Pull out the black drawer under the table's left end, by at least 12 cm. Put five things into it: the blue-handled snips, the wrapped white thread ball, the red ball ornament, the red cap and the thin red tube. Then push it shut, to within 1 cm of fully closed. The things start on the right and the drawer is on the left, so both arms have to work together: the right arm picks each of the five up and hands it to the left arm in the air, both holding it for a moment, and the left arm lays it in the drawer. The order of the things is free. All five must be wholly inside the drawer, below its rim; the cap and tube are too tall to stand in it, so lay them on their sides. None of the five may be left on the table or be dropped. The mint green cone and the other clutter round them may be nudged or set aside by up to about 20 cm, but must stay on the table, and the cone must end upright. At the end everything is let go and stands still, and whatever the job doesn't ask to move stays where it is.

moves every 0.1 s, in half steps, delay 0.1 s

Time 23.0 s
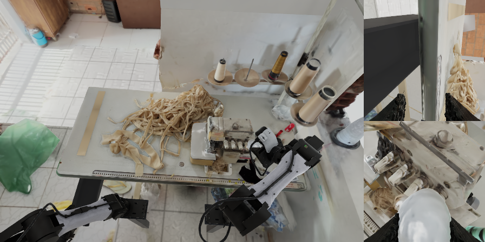C559 R571687335459564565579490560037 L387738289501535594510407534036

R439458511504492503500 L506468576491516515500
R441462512501492504500 L508468577491514515505
R441462512501490504500 L510470577493512515505
R443464510501490504500 L513470576495512513505
R443468510500490502500 L515470576497512514500
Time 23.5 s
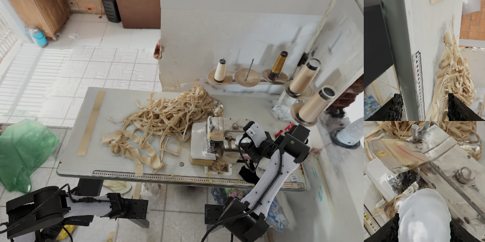C559 R559681337452563561573490568036 L392732305514537592513407536041

R442470508500490502500 L518470577497512516500
R441470510500490500500 L523470575499510516500
R445472510500490500500 L525468574501510516500
R446472515502490500500 L525468572503510517500
R448474515502488500500 L530468571505510515505
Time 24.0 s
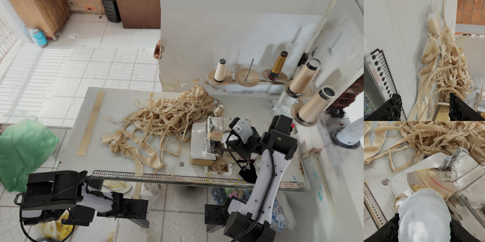C559 R545677337443563553564494576036 L399726320526538589514408536043

R448476517504488499500 L534468569507510516505
R447476521505488497500 L539466566510510514505
R447478525506488499500 L541464564512510514500
R448478529506488499500 L544462561514510513500
R448482531506488499500 L546460557516512513500
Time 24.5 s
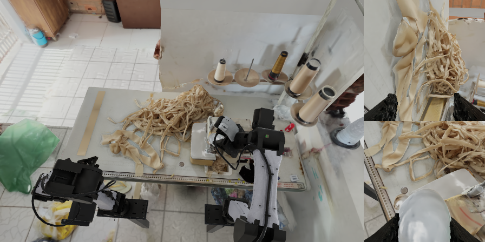C559 R532674335435564542553498585036 L410720333536537585516407534049

R445484533504488499500 L549456554518512511500
R443484532506488499500 L552454550521514510500
R443484534506490499500 L554452547523516508505
R443484534508490499500 L557452543525516507505
R441484534508490501500 L560450538526518505505
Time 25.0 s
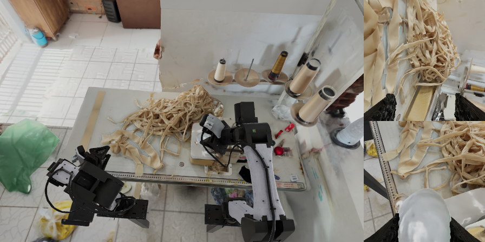C559 R520674336431565530541502591036 L423713342548533581516406529053

R439482535510490502500 L563446534528520505500
R439482535510490502500 L564444530528522503500
R439480535510490502500 L567442524528524501500
R451482534512494502500 L567440521528524501500
R464482532511498504500 L568438517528526501500
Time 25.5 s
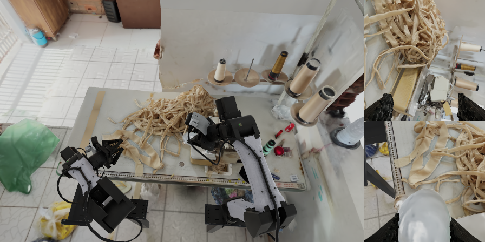C559 R509673336428566520531504595036 L439706346562525574512403523056

R474484532511500504500 L569436511530528501506
R476482532513500505500 L568432508531528500506
R476484532514500503500 L568432504531530500506
R476484530514498503500 L569428501533530500500
R476482530513500505500 L569426499533530500500
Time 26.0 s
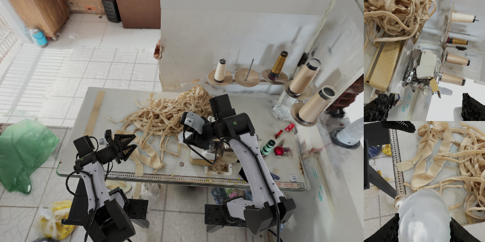C559 R505673337427566518528505596036 L454697346577518562507402520064

R476484530511500504500 L570422497535530500500
R477484528511500504500 L570418497535530498505
R476484530511500504500 L568414496537530497505
R478484531513500505500 L568412496539528497500
R478482531513500505500 L568408494542526495500
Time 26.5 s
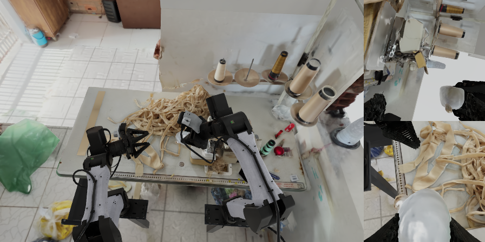C559 R503673337427566517527505596036 L469688344589511544504402518069

R477482528513498505500 L568404494544524494500
R478482529513500505500 L549414501544514494500
R478484529513500505500 L550416505544512492500
R477484528513500505500 L556416506544512492500
R478484529513500505500 L544426506542508493500
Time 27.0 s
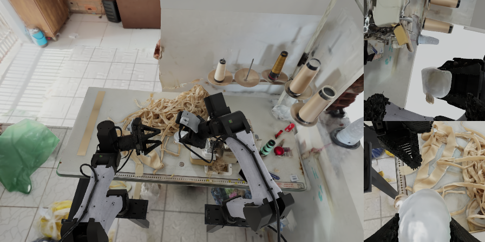C559 R502672337426565516525505597036 L482680341596504526500401516069

R478484531513500505500 L545428508544508492505
R478482531513500505500 L543426510548508493505
R478482531513500505500 L543424508550508491500
R480482529513500505500 L525428507550502491500
R482484529511500504500 L508430510550494491500
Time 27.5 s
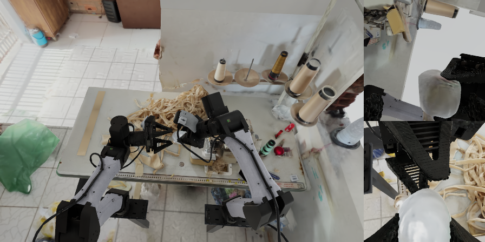C559 R500672337426565515524505597036 L492680342599503513501402519073

R485484528511502504500 L502432509548492493500
R485486528512502502500 L503434507548492493500
R485486524512502502500 L503436507546494492500
R487488524511500504500 L501438504546494492500
R492490519509502504500 L511440504544498494500
